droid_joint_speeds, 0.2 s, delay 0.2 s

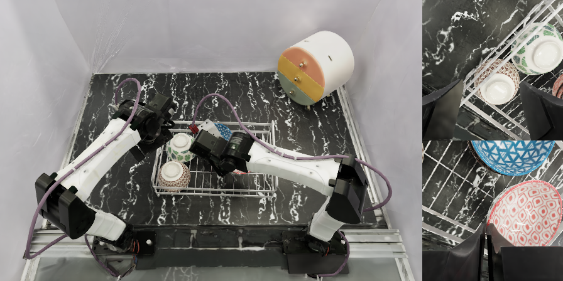R joints 64 94 82 -57 26 23, 206 -18 166, 54 11 -83, 53 -82 24, 4. L joints -32 81 79 -77 -28 -70, 251 208 194, 40 30 -87, 65 -76 4, 71. Camera -194 8 960, 52 2 -85, 0 -100 -2

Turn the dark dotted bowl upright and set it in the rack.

[0.00, -0.02, -0.02, 0.01, 0.01, 0.00, 1.00, 0.00, -0.02, -0.01, 0.01, 0.00, 0.02, 0.17]
